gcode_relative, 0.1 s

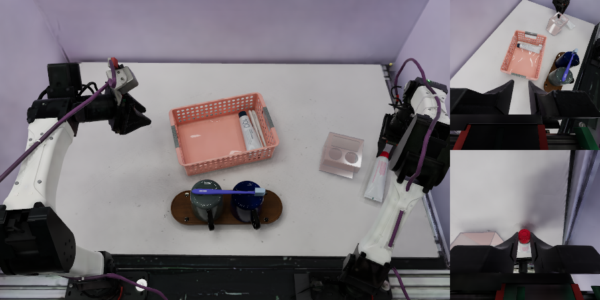R 376 -474 26, -2 3 -100, -39 -92 -2, 28. L 351 203 265, 43 -80 -41, -88 -47 0, 33. Camera -167 0 952, 52 1 -86, 0 -100 -1

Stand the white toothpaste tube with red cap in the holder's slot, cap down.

T1 G91 G1 X-0.4 Y-0.9 Z-0.2 A0.1 B0.1 C-0.1 S0.0
T2 G91 G1 X0.0 Y0.0 Z0.0 A0.0 B0.0 C0.0 S33.7
